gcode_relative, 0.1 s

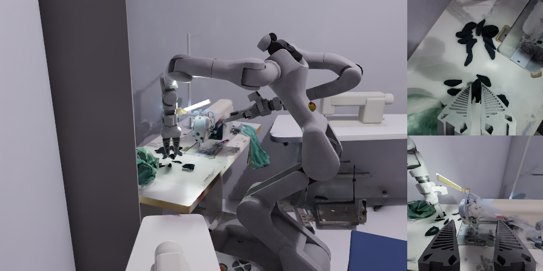R 282 -259 210, 93 1 -37, 2 -100 1, 119. L 508 -2 55, 5 -11 -99, -85 -53 2, 25. Camera -327 1667 840, 34 -87 -34, -93 -37 0

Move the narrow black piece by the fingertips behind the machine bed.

T2 G91 G1 X2.9 Y-6.2 Z0.2 A-0.2 B-0.3 C-0.6 S23.9
